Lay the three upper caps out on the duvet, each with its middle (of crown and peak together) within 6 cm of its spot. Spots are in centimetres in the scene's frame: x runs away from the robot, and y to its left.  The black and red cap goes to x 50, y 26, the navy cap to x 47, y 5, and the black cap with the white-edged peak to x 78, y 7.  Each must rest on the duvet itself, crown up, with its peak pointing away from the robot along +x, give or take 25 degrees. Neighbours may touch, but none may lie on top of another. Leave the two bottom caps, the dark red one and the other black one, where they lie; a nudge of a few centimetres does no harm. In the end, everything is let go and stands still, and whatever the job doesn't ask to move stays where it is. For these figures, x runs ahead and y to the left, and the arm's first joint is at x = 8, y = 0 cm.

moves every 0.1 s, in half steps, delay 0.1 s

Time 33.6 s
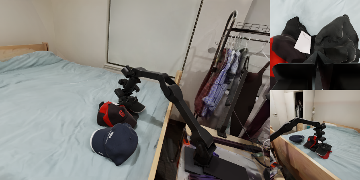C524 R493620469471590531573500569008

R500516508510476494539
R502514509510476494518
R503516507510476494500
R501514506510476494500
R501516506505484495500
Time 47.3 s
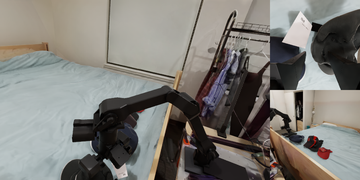C524 R486622338493599511440505420049

R494502499522504530500
R492498498520504531500
R494494501518504531500
R494492499518504531500
R496494501510504519500
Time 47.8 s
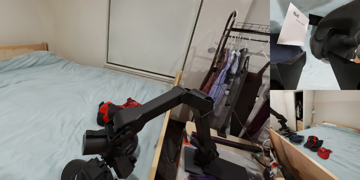C524 R484622337469591528437502423049

R500498502503502507500
hold
hold
hold
hold
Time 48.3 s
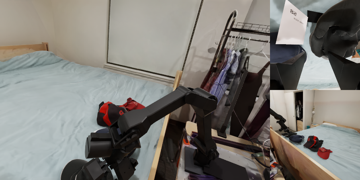C524 R484621337466589529436501423049

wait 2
R502510498
R507522495502496500500
R509528496
R509528496500496500500
R505518495
R502512498
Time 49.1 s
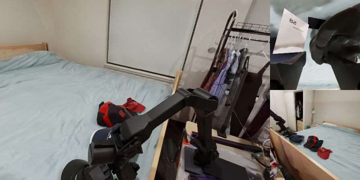C524 R486627336465589529438501422049

R500508500
R500506500500500500460
R502504500500500500460
R502502500500500500466
R502506500500500498474
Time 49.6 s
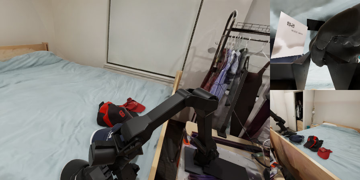C524 R486627336464589529438500422027

R502504500500500498474
R502502500500500498474
R504490501
R506478501
R504470501
